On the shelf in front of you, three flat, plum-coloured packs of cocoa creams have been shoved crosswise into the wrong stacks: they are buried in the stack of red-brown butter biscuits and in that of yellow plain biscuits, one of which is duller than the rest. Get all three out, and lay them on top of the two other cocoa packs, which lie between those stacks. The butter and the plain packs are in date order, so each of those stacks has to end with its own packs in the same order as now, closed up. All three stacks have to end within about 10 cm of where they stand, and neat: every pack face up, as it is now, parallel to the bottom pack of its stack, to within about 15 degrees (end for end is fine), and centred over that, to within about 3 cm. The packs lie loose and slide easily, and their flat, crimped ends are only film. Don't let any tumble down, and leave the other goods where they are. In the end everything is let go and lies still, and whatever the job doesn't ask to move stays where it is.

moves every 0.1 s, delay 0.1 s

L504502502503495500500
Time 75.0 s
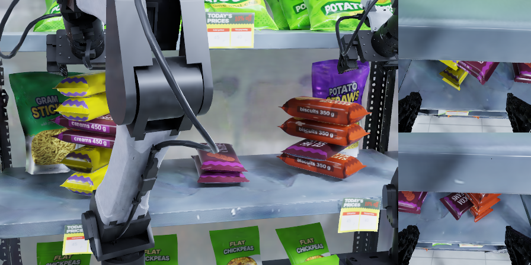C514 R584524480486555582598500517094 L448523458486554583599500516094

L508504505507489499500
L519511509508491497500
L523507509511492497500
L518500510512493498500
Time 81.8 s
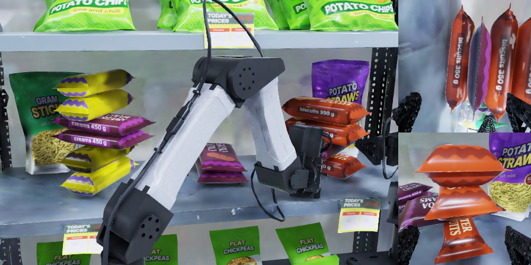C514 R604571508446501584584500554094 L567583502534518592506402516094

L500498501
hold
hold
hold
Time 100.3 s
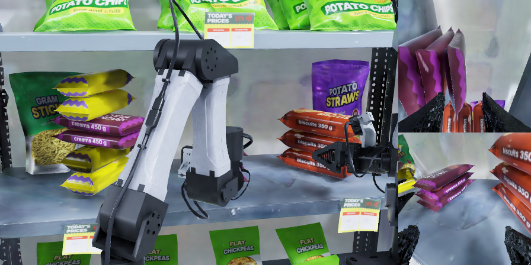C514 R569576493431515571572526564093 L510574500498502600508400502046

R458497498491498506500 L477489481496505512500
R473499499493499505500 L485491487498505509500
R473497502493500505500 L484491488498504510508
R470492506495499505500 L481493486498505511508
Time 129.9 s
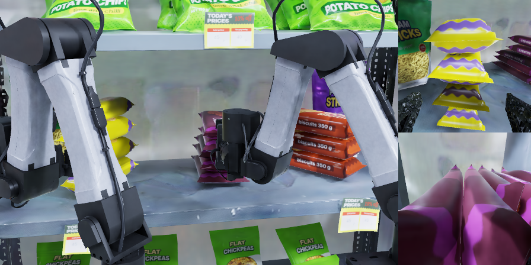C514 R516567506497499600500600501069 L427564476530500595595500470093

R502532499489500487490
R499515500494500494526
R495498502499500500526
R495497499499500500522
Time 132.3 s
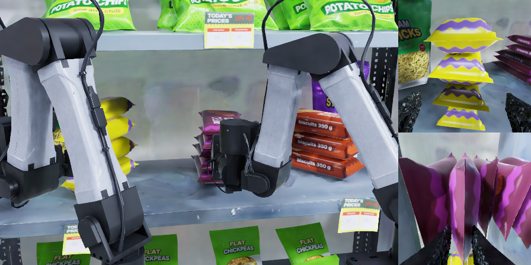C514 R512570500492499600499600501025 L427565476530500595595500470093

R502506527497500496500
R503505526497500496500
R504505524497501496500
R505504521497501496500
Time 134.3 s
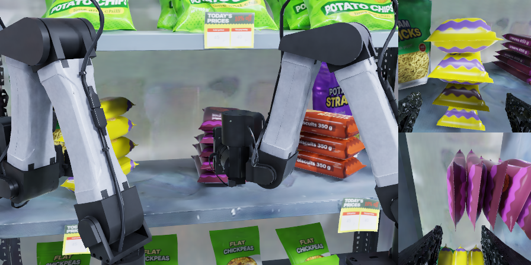C514 R513564492492500600500600500044 L427565476530500595595500470093

R509492493499503498500
R510494494499503499500
R510495495499503499500
R510494495
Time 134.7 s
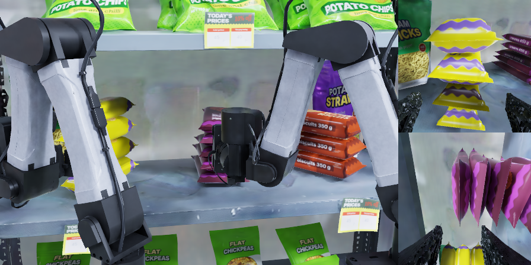C514 R513563491492500600500600500044 L427565476530500595595500470093

R510495495
R510495495
R508495496
R505496498
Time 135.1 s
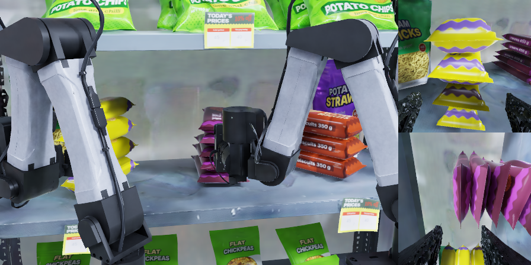C514 R515562490494500600500600500044 L427565476530500595595500470093

R503499499
R501502499
hold
hold
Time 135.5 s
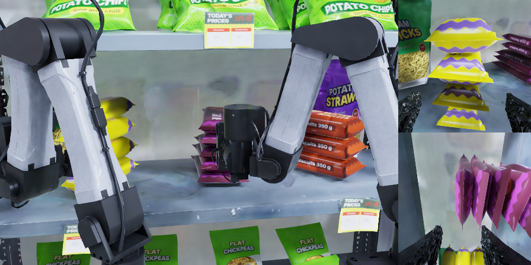C514 R515562490495501600501600499044 L427565476530500595595500470093

hold
hold
hold
hold
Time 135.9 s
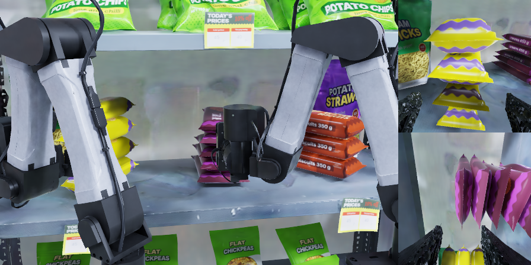C514 R515562490495501600501600499044 L427565476530500595595500470093

hold
hold
hold
hold
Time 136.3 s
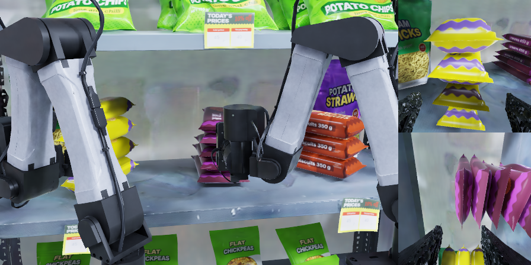C514 R515562490495501600501600499044 L427565476530500595595500470093

hold
hold
hold
hold
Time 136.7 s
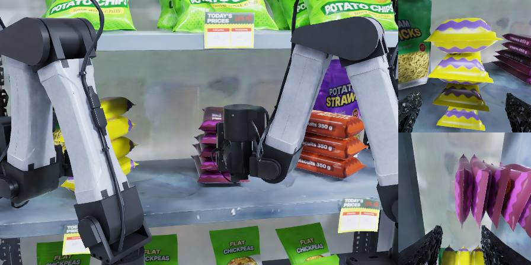C514 R515562490495501600501600499044 L427565476530500595595500470093

done
